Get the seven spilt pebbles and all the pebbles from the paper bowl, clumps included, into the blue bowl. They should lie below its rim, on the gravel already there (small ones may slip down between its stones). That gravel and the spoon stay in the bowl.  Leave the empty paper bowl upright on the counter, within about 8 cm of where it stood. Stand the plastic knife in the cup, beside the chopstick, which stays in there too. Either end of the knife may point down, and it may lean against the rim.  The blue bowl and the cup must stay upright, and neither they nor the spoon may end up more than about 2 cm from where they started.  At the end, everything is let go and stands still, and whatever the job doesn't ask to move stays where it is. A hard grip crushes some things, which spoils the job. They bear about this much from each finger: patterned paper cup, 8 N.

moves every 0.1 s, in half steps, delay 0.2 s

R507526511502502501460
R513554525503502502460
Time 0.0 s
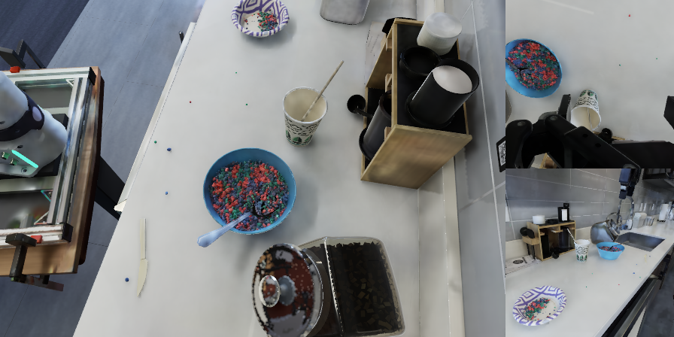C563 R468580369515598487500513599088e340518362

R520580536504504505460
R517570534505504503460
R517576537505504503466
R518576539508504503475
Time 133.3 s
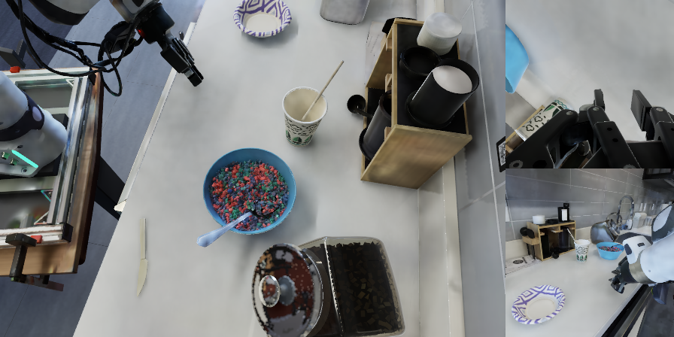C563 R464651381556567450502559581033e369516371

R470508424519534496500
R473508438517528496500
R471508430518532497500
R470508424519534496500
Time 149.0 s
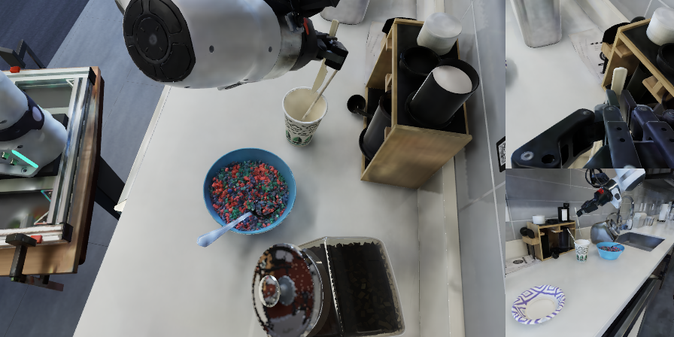C563 R526602358555558560577493436010e387519356

R503588483
R505582484
R507572485
R510560488
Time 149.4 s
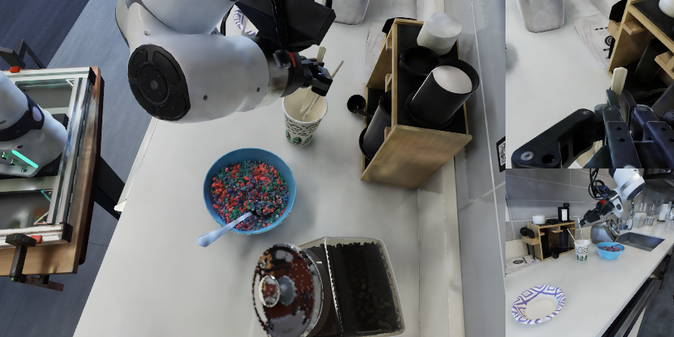C563 R523614356555559560577494436010e390520356

R513540491500500493490
R511532493500500493490
R511528493
R511528493
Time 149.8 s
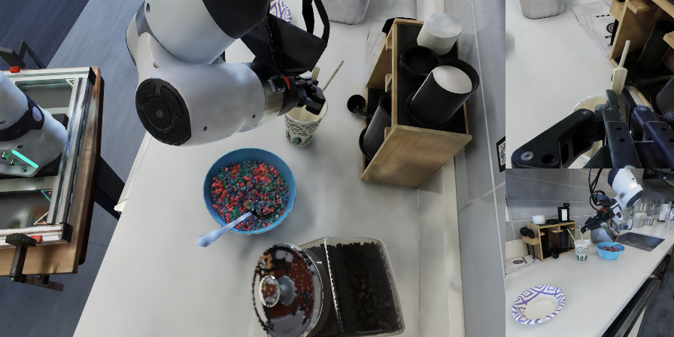C563 R523621355555559559577494436010e394521356

R511528493
R511528493
R510526495
R510526495
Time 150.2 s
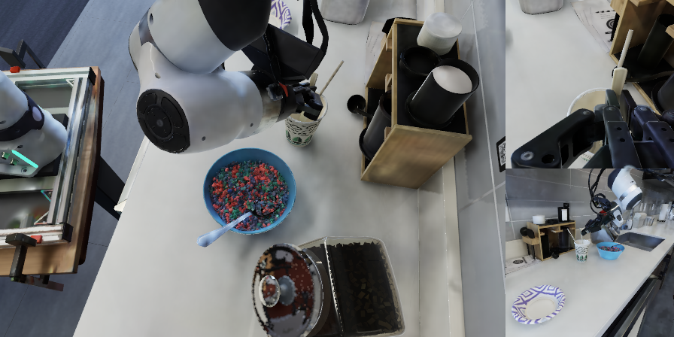C563 R522625354555559559576493436010e395522356

R512522496
R513516499
R513510499
R514506500
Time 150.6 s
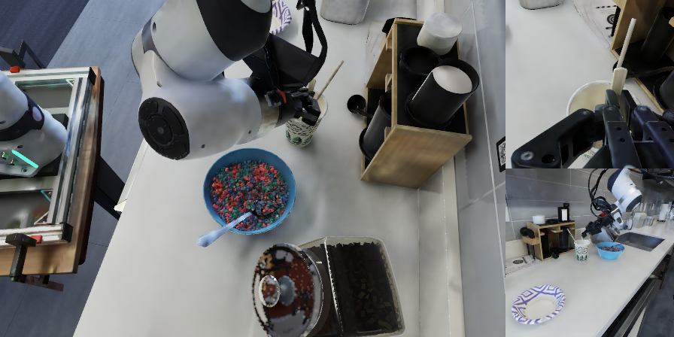C563 R522627354555559559576493436010e396522356

R514504500
R514504500
R513506499
R511506497
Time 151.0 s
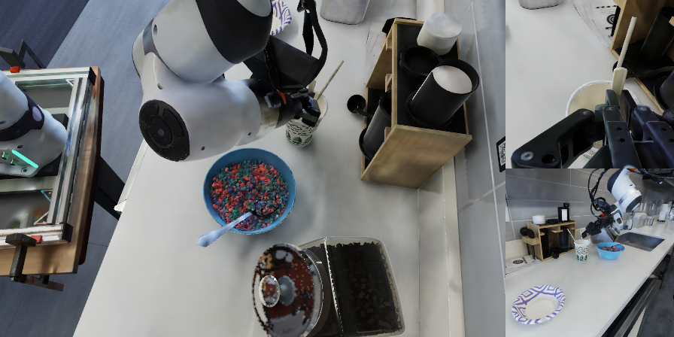C563 R522627354556558559576492436010e397523356

R511504497
R508500498
R507496500
R504496500
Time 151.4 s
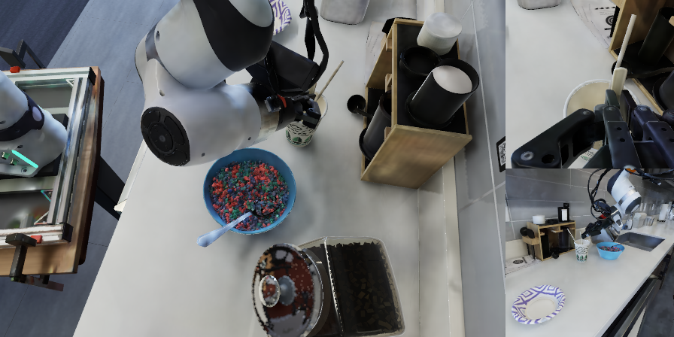C563 R523628354556557560576492436010e398523355

hold
hold
hold
hold
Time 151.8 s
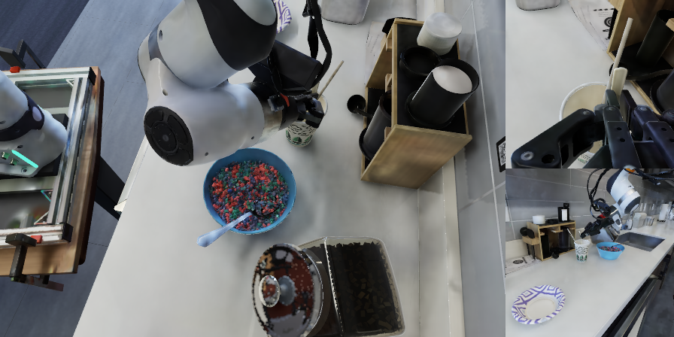C563 R524628354556557560576491436010e398523356

R498502499501500503526
R498502499501500503526
R498502499501500503525
R498500499501500503515
R498500499501500503507
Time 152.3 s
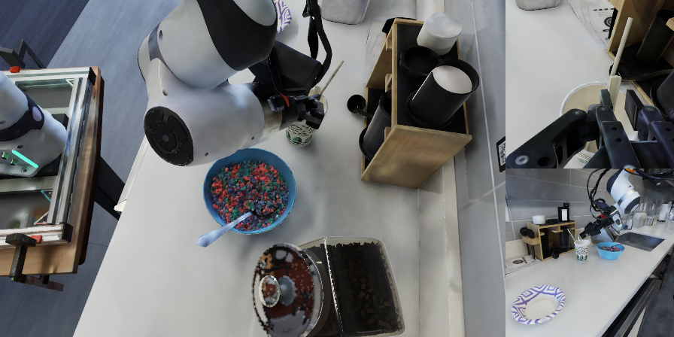C563 R524628354556557560576491436030e398523355

hold
hold
hold
hold
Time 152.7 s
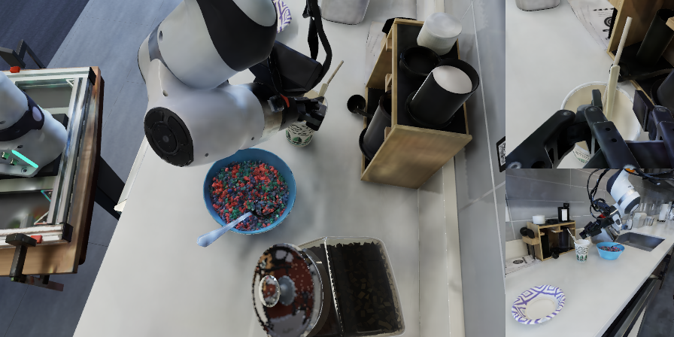C563 R524628354556557560576492436037e398523355

hold
hold
hold
R481472481
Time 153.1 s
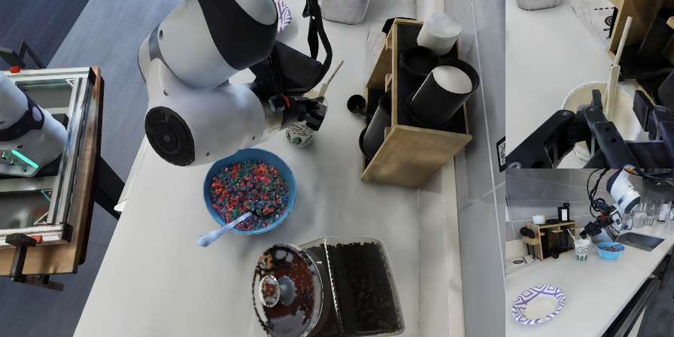C563 R523628354556558560577492436037e398523355

R462444459
R449412447
R439386443
R435372450
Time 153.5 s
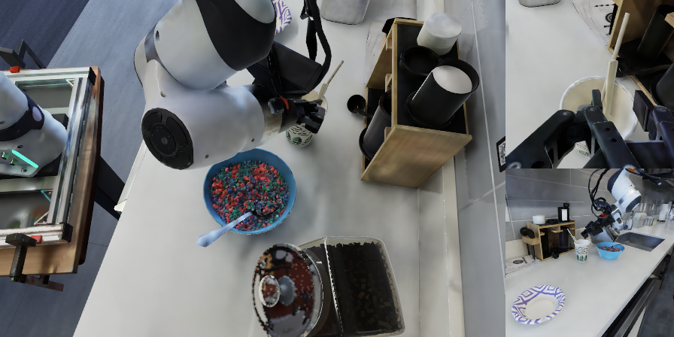C563 R521625349554559560577493437037e395522354

R430370461
R442408483
R457446501
R471482512
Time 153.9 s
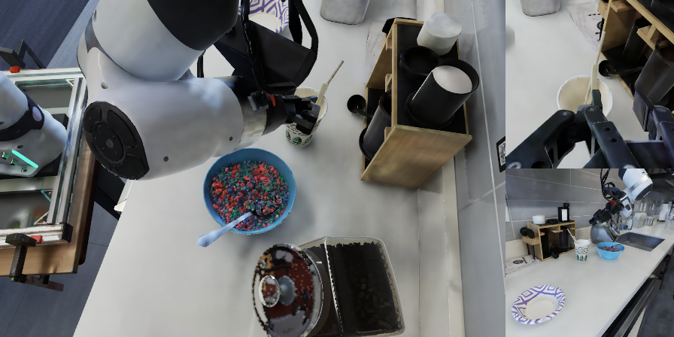C563 R515605339556558559577492436037e384518352

R478502517
R486506515
R494500510
R500492504
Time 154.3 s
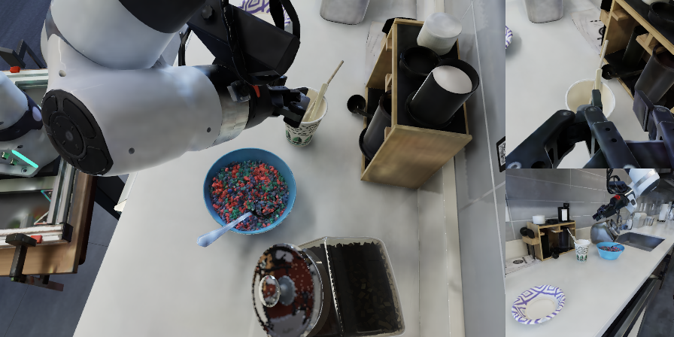C563 R512605340555558560577494436037e380517352

R503490499
R505492496
R503498495
R503502495
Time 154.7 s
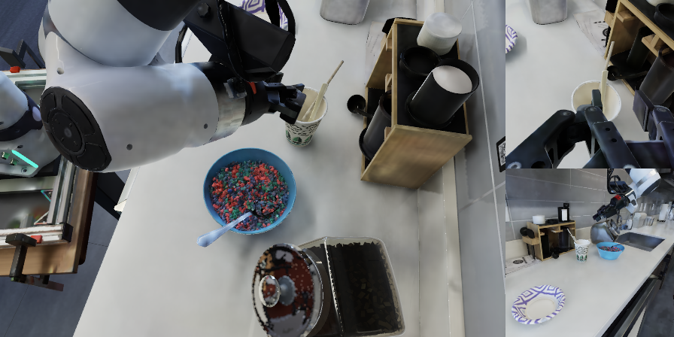C563 R511604341555557561577493437037e379517352

R503504495
R505504496
R504504498
R503504499
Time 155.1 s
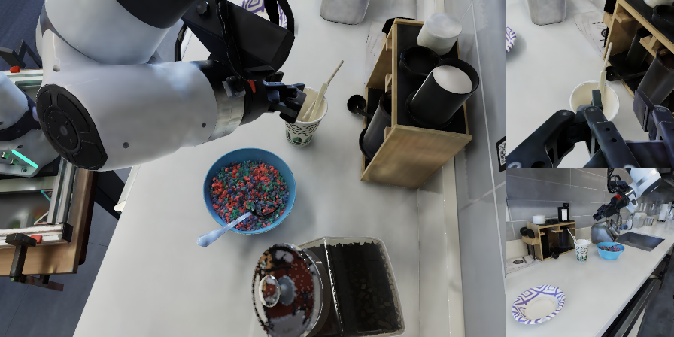C563 R511604341556557560577493436037e378517352

hold
hold
hold
hold
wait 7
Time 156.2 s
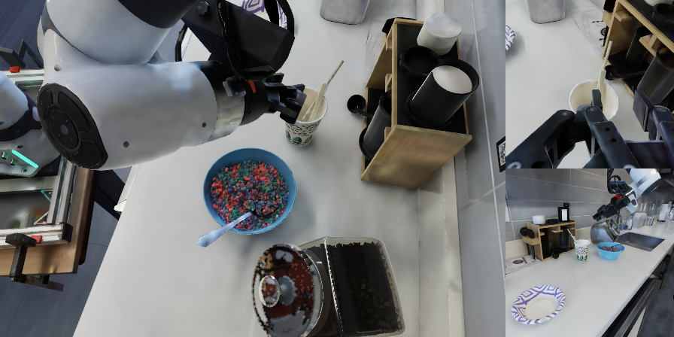C563 R511604341556558560577492436037e378517352

hold
R503496499
R503496499
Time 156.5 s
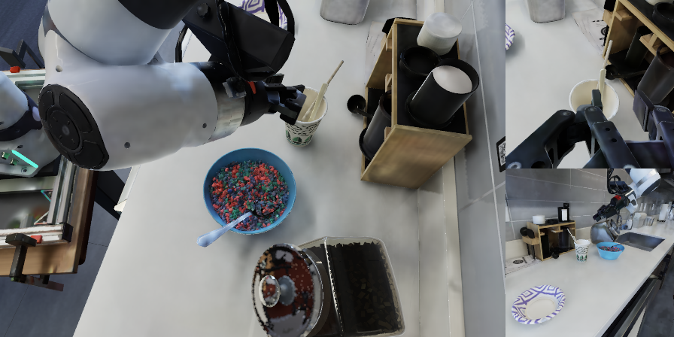C563 R511605341555558560577492436037e379517352

done
